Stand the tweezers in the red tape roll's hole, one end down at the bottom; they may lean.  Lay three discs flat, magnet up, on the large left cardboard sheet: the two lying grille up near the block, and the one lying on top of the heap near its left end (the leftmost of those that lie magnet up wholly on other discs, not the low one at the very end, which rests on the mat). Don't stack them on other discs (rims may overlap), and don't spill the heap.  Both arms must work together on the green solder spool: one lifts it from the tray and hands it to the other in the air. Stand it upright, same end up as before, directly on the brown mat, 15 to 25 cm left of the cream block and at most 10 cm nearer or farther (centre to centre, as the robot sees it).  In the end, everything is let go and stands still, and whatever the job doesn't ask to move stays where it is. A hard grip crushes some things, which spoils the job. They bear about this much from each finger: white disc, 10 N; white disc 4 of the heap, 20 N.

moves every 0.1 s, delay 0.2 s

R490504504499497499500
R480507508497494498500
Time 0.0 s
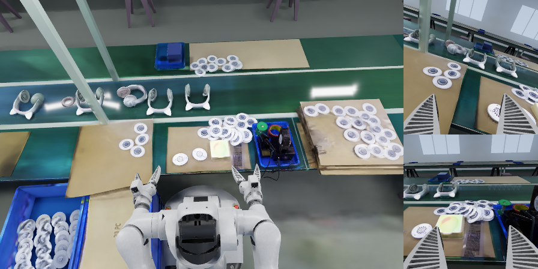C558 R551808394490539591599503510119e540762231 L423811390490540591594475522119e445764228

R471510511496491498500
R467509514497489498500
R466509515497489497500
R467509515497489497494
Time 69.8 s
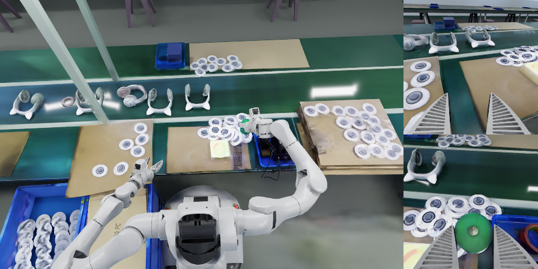C558 R561811461488580558598503517068e605758346 L429822410521554581597499475073e368746271

R474499485500493500500e505494496 L533493505504507499495
R468498484500492500500e505494497 L537491506505508499500e499509518
R480495492501496500500 L525492506504506500500e500507512
R480495492501496501500 L525491507504506500495
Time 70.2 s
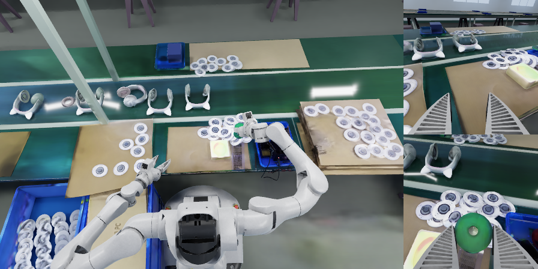C558 R550812455482581556596503527068e606758344 L441821411530551581594499466068e367747276

R473497487501494501500 L533493505504508499495
R467499484500492500500 L536490507505508499500
R477500489500494500500 L523492507504505500500
R477499489500494500500e501497502 L523491508504505500495
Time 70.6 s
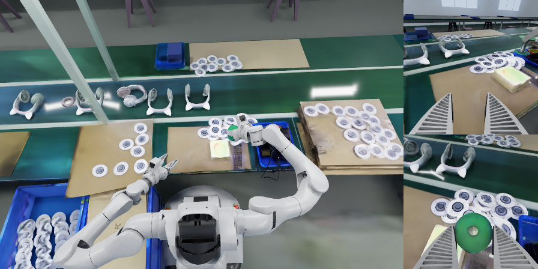C558 R540810450478580555594503534068e606757345 L454819412538547580590499457062e366749283

R472498486500493500500e500496502 L531492506504507499495
R468494486501493501500 L534489509505508499500e502513522
R478495492501495501500 L522489509505506500500e503513512
R477498490500495501500 L522489509505505500495
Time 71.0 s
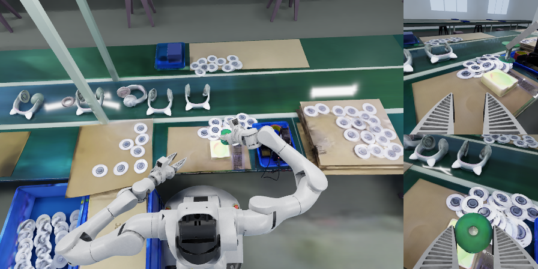C558 R530810444473581552590502544068e605757346 L466818413546544577586499449057e366751291

R471498486500493500500 L531494505504507499495
R468499484500492500500 L532490509505507499500
R477498489501494500500e500494505 L521489510504505500500
R481499491501495500500e502492504 L518490509503504500495
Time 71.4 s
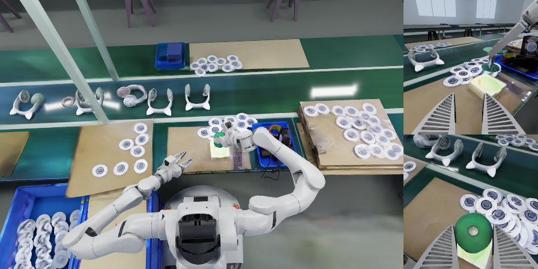C558 R519809438468580550586503551068e604758348 L478817414554540574581500441052e367757298

R484493497502497501500 L518495506503504500495e507516508
R485495497501497501500 L516494506503504499500e507515507
R487497496500497500500 L513496504502503499500
R489498496 L510497504
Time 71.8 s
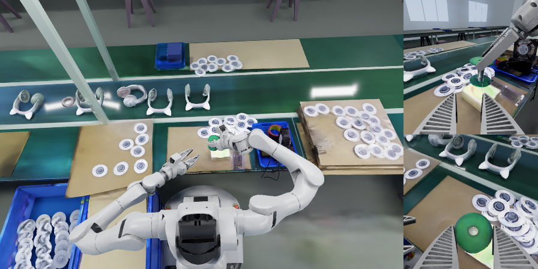C558 R511809434464580548582503557068e603756350 L486814417559537572577502436047e369762303

R491499496501498500500e502492503 L509498503502502500500
R492499497e504491501 L507497503
R497494504502499500500 L506498503
R497496503 L505498502501501500500
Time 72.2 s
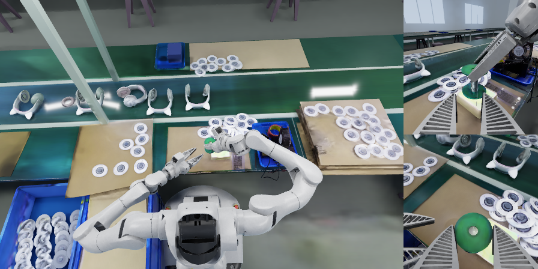C558 R507810430462581545580503560068e602756351 L491814417561535571575503434047e371765305

R496499500 L505499502
R496500499500499500500 L505500502501502500500
R495499499e502493501 L504500502
R498500499e503493501 L502499502
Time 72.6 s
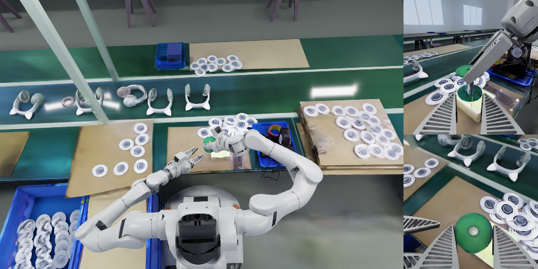C558 R505809431462580546579502561068e602755352 L493813417562534570574503433047e371767306

R500494504 L501498501
R500497503
R500498503
R500498503
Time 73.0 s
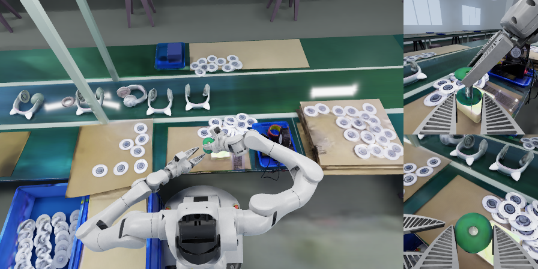C558 R505809430461580545578503562068e603753352 L494813418563534570574503432047e372767307

R500498503
R500498502
R501499502
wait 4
L506503507
L512507513
L514507519500500500495
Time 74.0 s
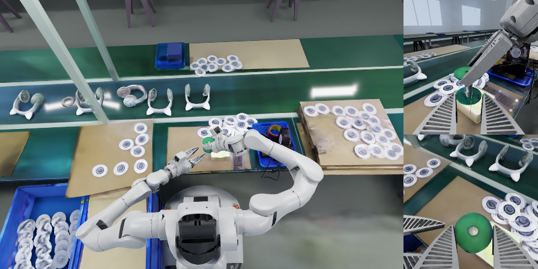C558 R504809430461580546579503562068e603753352 L494813418563534570574503432047e372768307

L514506520500500500495
L513504518
L511503515
L507502510
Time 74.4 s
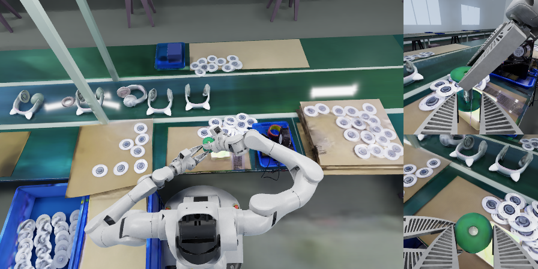C558 R504809430461580546579503562068e603753352 L500817424563534570573503432042e377774313

L505503508
L505504506
L505504505
L504503505
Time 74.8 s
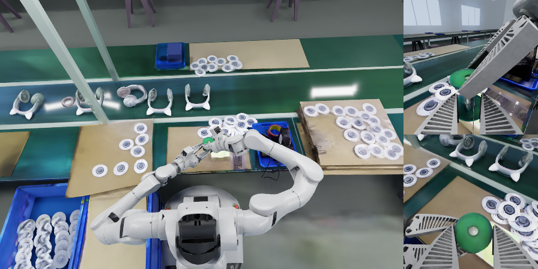C558 R504809430461580546579503562068e603753352 L503817428563534570573504432042e380777317

L504504504
L504504504
L504504504
L502503503
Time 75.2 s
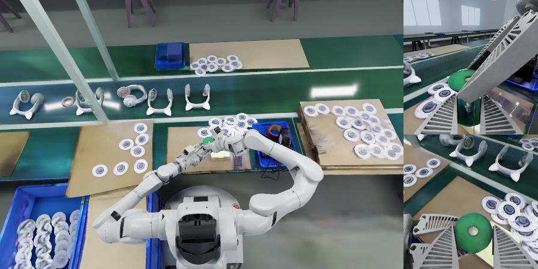C558 R504809430461580546579503562068e603753352 L505818430563534570573504432042e382779319

L501502502500500500495
L500502500500500500495
L500501500499500500493
L500501500499500500493
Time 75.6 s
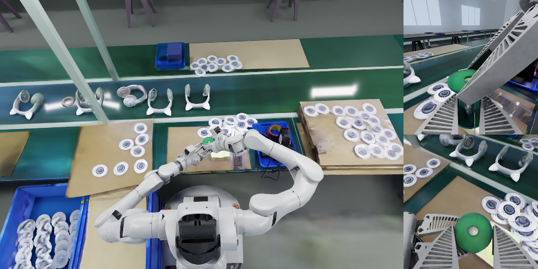C558 R504809430461580546579503562068e603753352 L505819431563534570573504432038e383780320

L500501500499500500493e502504498
L500500500500499500493
L500502499500499500493
L500501499500500500493
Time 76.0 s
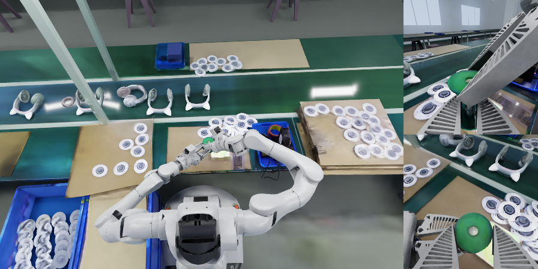C558 R504809430461580546579503562068e603753352 L505819431563534570573503432026e383780320

L500501500500500500493
L500500500500500500495
L500500500500500500495
L500501500500500500507
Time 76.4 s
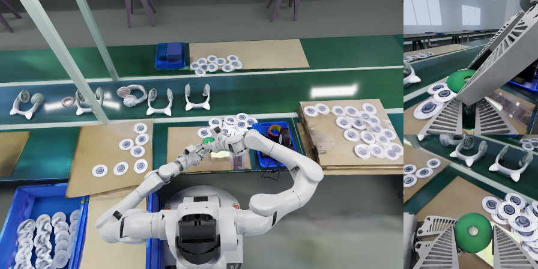C558 R504809430461580546579503562068e603753352 L506819431563534570574503432021e383781319

hold
hold
hold
R500500500500500500522
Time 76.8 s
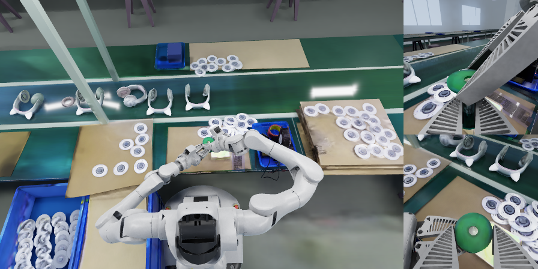C558 R504809430461580546579503562068e603753352 L506819431563534570574504432021e383781319

R500500500500500500522
R500500500500500500513
hold
hold
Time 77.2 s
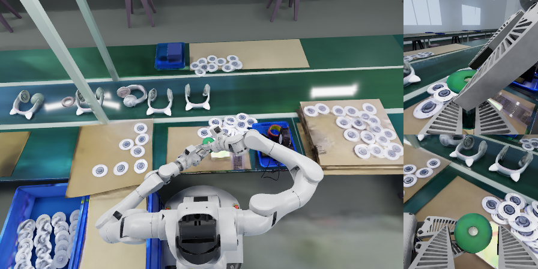C558 R504809430461580546579503562087e603753352 L506819431563534570574503432021e383781319

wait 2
R505490498 L496506501
R511481497 L491513503
R522491493503504500495 L486518506500499500500
R530505490506509501495 L483520508500497500500
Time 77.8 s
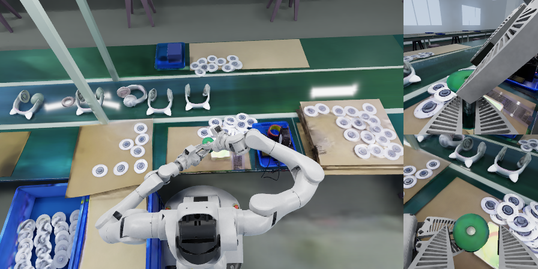C558 R506806431461580546579503561088e604752351 L505821431563534570574504432021e383781318

R529514488504509501493 L484518507499497500500
R526517488503508501493 L486515508499497500500
R525517491504509501493 L485511511500496500500
R524519489503509501493 L485509512501495499500
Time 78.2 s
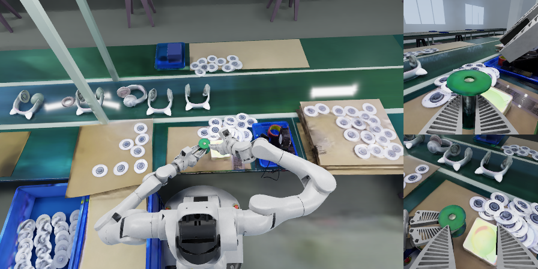C558 R517806429466575556585500553080e612749339 L499828434560534572576503435021e383781317

R522519490503508501493 L485508511501495499500
R520519490502507500493 L487507510500496500500
R517518489502506501495 L488506510500496500500
R515522487501505501494 L489505510500496500500e504506495
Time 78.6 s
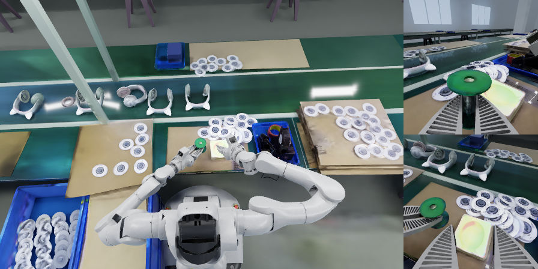C558 R526810429472570566591497542069e617746326 L493832438556534575580503439021e384782315

R516532481499506501500e500517467 L490504509500496499500
R518535479498506501495e499515467 L492507506500497499500
R518535479498507502500e499512468 L491506507500497500500
R519536479498507502494e498513468 L490505509500496500500
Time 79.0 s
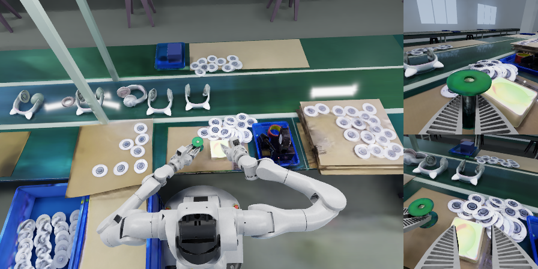C558 R532810430476565572593495535062e618750319 L489835442552534578583503444021e385784314

R518535480498507501500 L488505510500496500500
R519531482500508501493 L487506511501496500500
R520521489503508502495e487536461 L486507512501495499500
R521524487502509503493e482541454 L485509512500494499500
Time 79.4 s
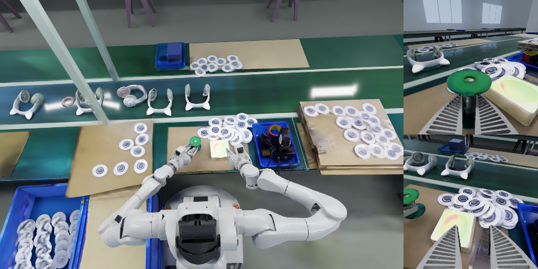C558 R540819426483563576596495526054e617756307 L485838445548534581585503448021e386785314

R524526486502510503493 L484510512500494500500
R527526487504510502493 L485510512501495500500
R528528486504511502493e479521457 L485510512501495499500
R523526487503510503493e478521462 L488509510500496499500
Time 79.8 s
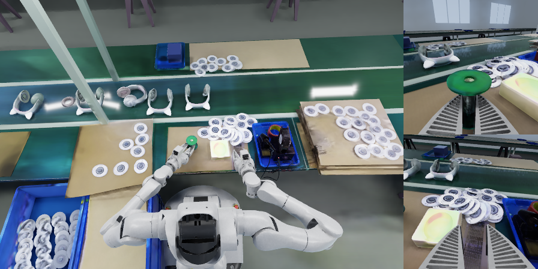C558 R550824424492556582599495513043e612767292 L479842449542534584589503454021e388786314

R523524488504510503493 L494508506
R526523489505510503493 L497507504
R525523489504510503493 L499506503
R516517491502507502493e477515478 L500503502
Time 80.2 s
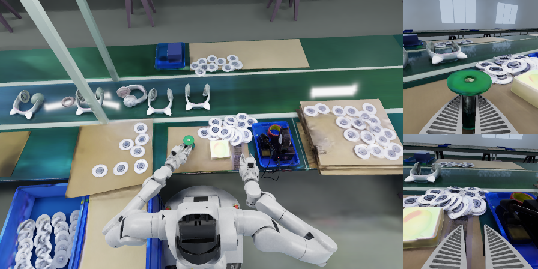C558 R562832421503549587600497498032e605774278 L474846452539534586591503458021e389788314

R513513493502506502493e475515479 L501501502e504504498
R514514493502506502493 L501501501
R512514494502505501493 L500503500
R508511495502504501493 L500503500
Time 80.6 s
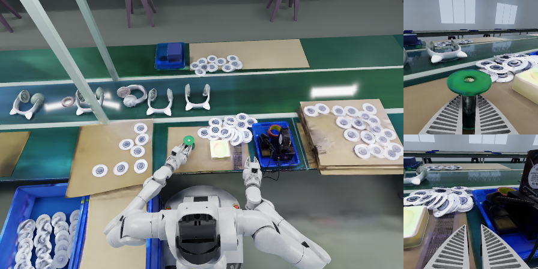C558 R570838419511545589599499488021e597779270 L474848452539533586591503458021e391789314

R506508496501503501500e483508489 L500501500
R504506497501502501500e482508489 L501501500
R505507496500502501500
R504507497500502501500 L501501500
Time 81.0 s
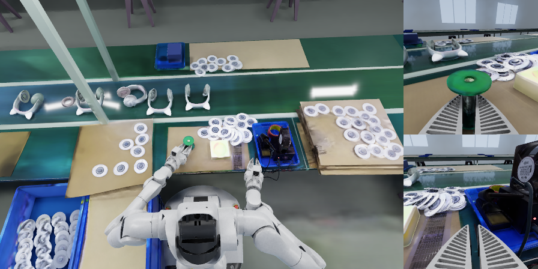C558 R574841418516542589599500483013e592781266 L474849453539534586591503458021e391789314

R504504498501502501500
R502504498 L501501500
R501505498501501501500e487505494
R500505498e486506493
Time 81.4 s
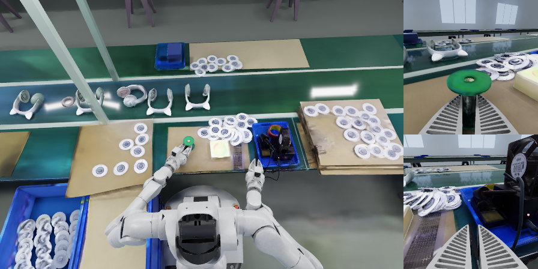C558 R577842418518541589598501480013e589783264 L474850453539533586591502458021e391790314

R500505497 L501501500500499500525
R499503498 L501501500500499500525
R499502499 L500501500500500500515
R499502499 L500501499
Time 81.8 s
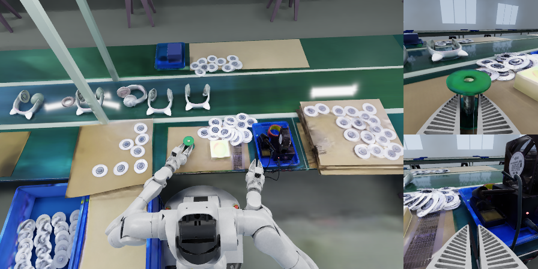C558 R577843418519540590598502479013e586784263 L474850453538533586591502459036e392790314

R498502499
R499502499
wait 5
R500504500500496500500 L497497495
R500507500500493500500 L494495491
R503513500500494500500 L489493484
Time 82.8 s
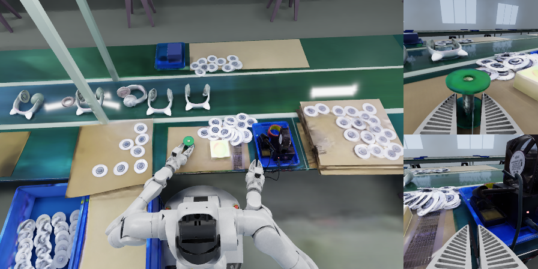C558 R577844417517541590598501480013e586784263 L474850452539533586591503458044e391790313

R503518501500496501500 L487493478
R503517503 L486493473
R501515504 L485491472
R500510503 L485487472
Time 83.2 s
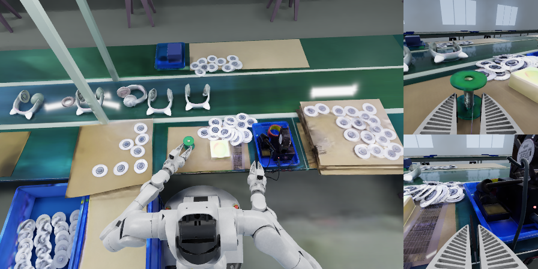C558 R577850417511541590599501488013e588782262 L471846445538532586591503458044e387787307

R500506503 L487486474
R498503502 L491489478
R498503501 L493491483e492491483
R498502500 L493491487e494492485
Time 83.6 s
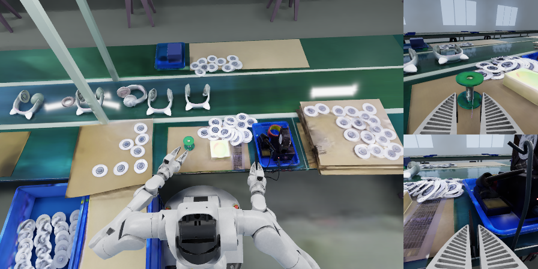C558 R578854418511541591599502488013e587784264 L466839436538533586591503459044e380780299

R498502500 L496495488
R498502500 L497496490
R498502500 L496496493
R498503500 L496498494
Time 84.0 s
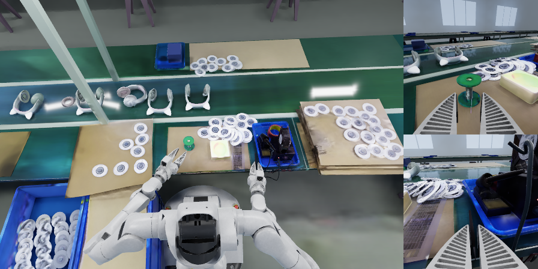C558 R578854419511540591599502488013e587784264 L463835431539532586591503458044e378777294

R498502500 L497499495
R498502499 L497498496
R498502499 L497497497
R498502499 L497498496
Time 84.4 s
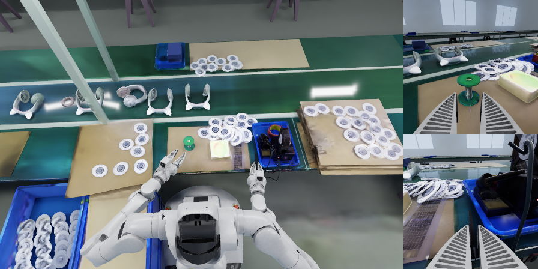C558 R578854419511540591599502488013e587784264 L463833429539533586591503458044e376775292

R498502499 L497499497
R498502499 L498500498
R498502499
R498502499499500500495
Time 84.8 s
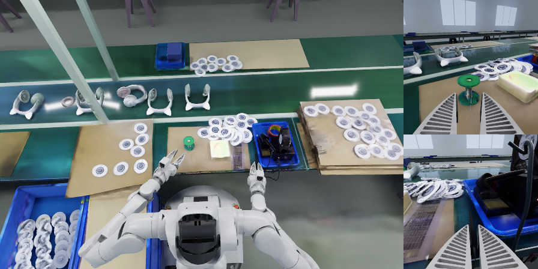C558 R578854419511540591599502488013e587784264 L462832427539533586591503458044e375773291

R498502499499500500495
R497502500499499500495
R497502500499499500495
R497502500500500500495
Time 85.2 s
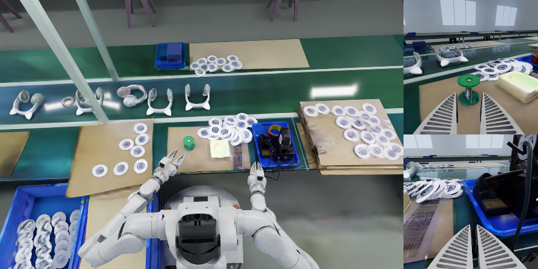C558 R578854419511541591599501487008e587784264 L462832427539533586591503458044e375773291

R497502499500500501495
R498502499500500501495
R498502499499499500495
R499502499499500500508
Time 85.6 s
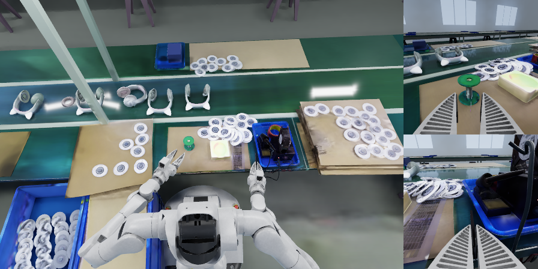C558 R578854419511540591599501487006e587784264 L462832427538533586591503458044e375773291

R499502499
R499502499
R499502499
R499502499
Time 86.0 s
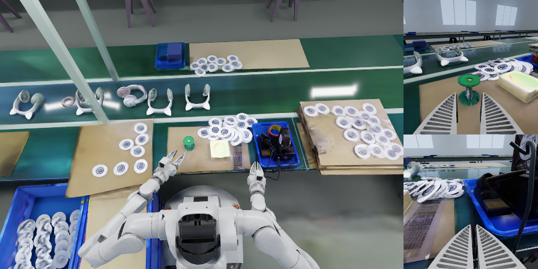C558 R578854419511540591599501488006e587784264 L462832427538533586591503458044e375773291

R499502499
R499502499
R499502499
R499502499
R499502499
R499502499
R499502499
R499502499
R498496499
R497490499
R500472505499499500500
R503456512499498499500
R501464523498496498500
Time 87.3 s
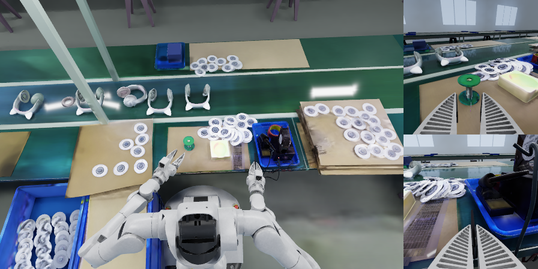C558 R576851419510542590599501488006e588784264 L462832427538533586591503458044e375773291

R501479530496495497500
R504481534497495496500
R504481537498495496500e510507533
R504484539497494497500e509508537
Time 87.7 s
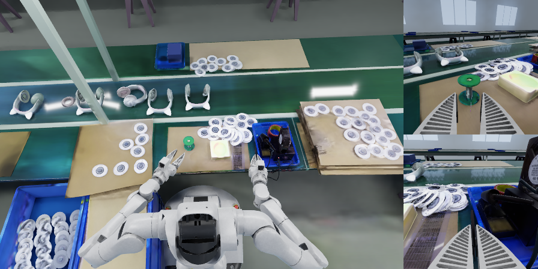C558 R577842427506547588600499494006e595782272 L462832427538533586591503458044e375773291

R506484541497495497500
R506486527499497497500
R504487527499497498500
R503490532497495498500
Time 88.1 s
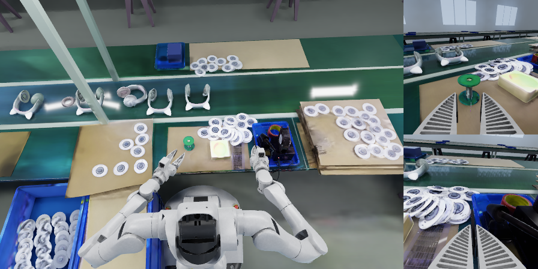C558 R577838440501551586600494502006e599784286 L462832427538533586591503458044e375773291

R505485539497495496500
R507484540497495496500
R507482542497495497500
R507483538497496497500
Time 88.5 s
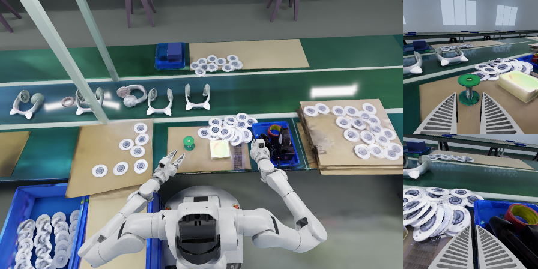C558 R577836451497557582599491509006e602783300 L462832427538533586591503458044e375773291

R508481538497496496500
R509480540496496496500
R510479534497497496500
R512477535496498495500
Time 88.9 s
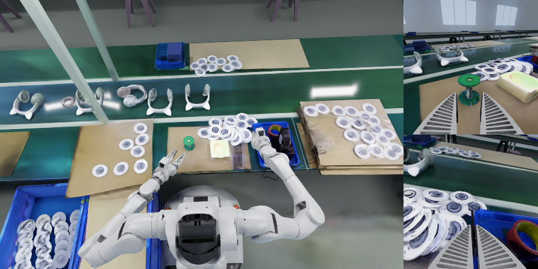C558 R578834464494563577598488518006e602780318 L462832427538533586591503458044e375773291

R514480537493498494500
R511476531497499496500
R514473525496502495500
R517484518490503492500
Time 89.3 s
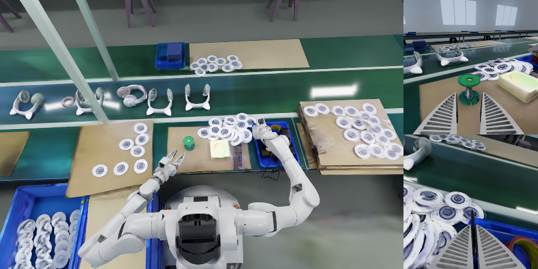C558 R581831475495571570596484524006e599775336 L462832427538533586591503458044e375773291

R520478514490505491500
R520475508491507492500
R519482500491508492500
R517485496491508492500e496463529
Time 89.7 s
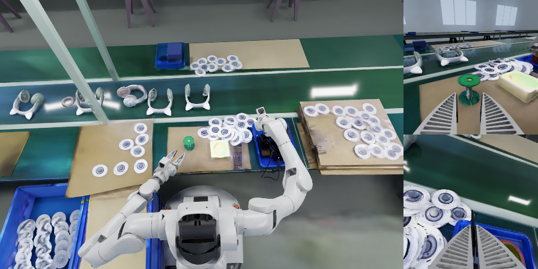C558 R588827478506581559595477522006e593768353 L462832427538533586591503458044e375773291

R519482494492509492500
R528473498494511491500
R523479494492510491500
R521479493492509492500
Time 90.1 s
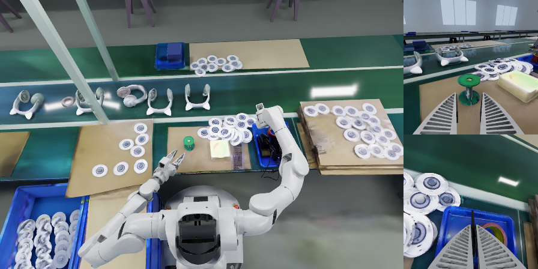C558 R595826472522587543594469516006e588756364 L462832427538533586591503458044e375773291

R520478495493509492500
R516482497494508493500
R511484499496506495500
R505488501498504497500
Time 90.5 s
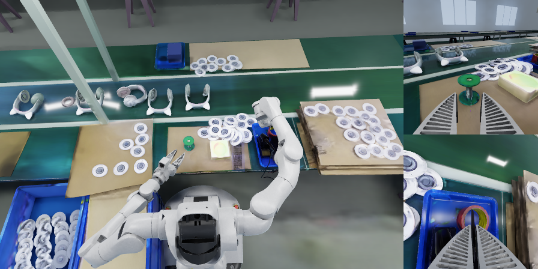C558 R604823466538589526591459509006e583744372 L462832427538533586591503458044e375773291

R502495501499502498500
R501501500499502498500
R502504499498502499500
R502503500498501499500e495490504
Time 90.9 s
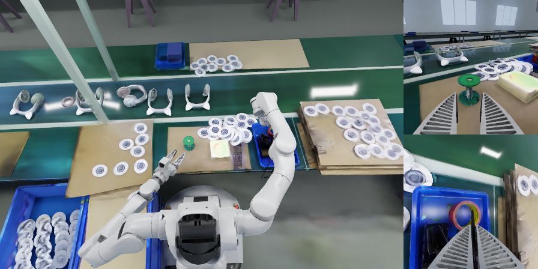C558 R607820465543588520589455506006e577739376 L462832427538533586591503458044e375773291

R503499502500501498500e498490503
R500494507502502499500
R502499503500502498500
R502501501
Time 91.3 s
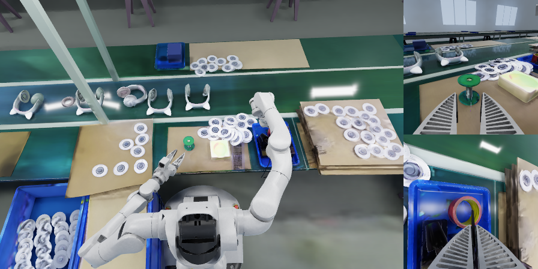C558 R608823463545588516588454506006e575738378 L462832427538533586591503458044e375773291

R501499501e499495501
R502500501e501495500
R499496506
R498497505
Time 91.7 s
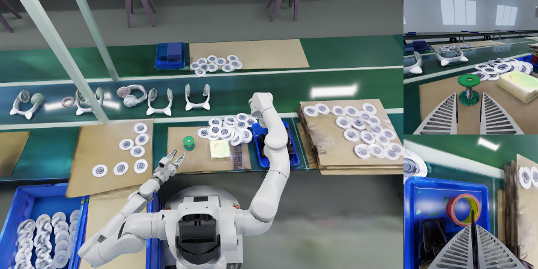C558 R609824462547587515588452505006e573737378 L462832427538533586591503458044e375773291

R499497504
R500497504
R500498502
hold
